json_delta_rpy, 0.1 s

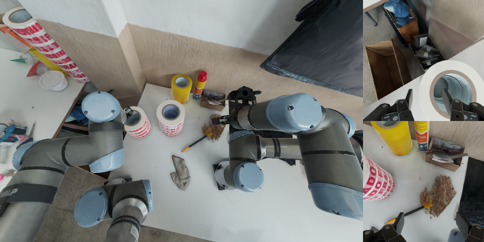R 249 -247 270, 34 0 -94, 0 -100 0, 87. L 325 228 200, 27 22 -94, 64 -77 0, 55. Camera 77 7 751, 37 -12 -92, -15 -99 7

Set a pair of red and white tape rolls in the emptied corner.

{"left": {"position": {"x": 0.3, "y": 0.1, "z": -11.9}}}
